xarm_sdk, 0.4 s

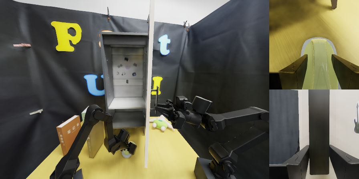R 81 -51 489, 23 94 27, 97 -24 0, 28. L 282 91 61, 62 -43 -66, -58 -82 -1, 38. Camera -264 93 656, 97 -9 -22, -10 -100 0
right.set_servo_cartesian([80.7, -51.2, 489.1, 0.6, -74.5, -104.4])
right.set_gripper_position(277)
left.set_servo_cartesian([281.7, 90.8, 60.9, -179.5, -48.7, -35.6])
left.set_gripper_position(377)

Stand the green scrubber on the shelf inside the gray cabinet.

right.set_servo_cartesian([78.8, -50.4, 488.1, 2.1, -74.6, -105.4])
right.set_gripper_position(236)
left.set_servo_cartesian([282.2, 90.6, 61.0, -179.5, -60.3, -35.6])
left.set_gripper_position(376)
